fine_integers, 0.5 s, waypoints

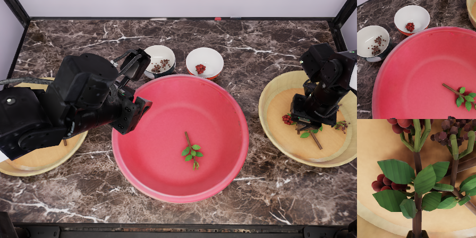R 292 -323 58, -8 1 -100, -31 -95 1, 6. L 274 93 230, 57 -45 -68, -62 -79 0, 46. Camera -2 2 706, 44 1 -90, 1 -100 -1
29190,-32263,5834,-30988,4890,1327,629,27390,9270,22977,25195,-8701,10900,4623

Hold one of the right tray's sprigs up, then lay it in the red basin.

29167,-30630,13201,-29673,-527,-1257,0,27397,9260,22991,25199,-8677,10914,4720
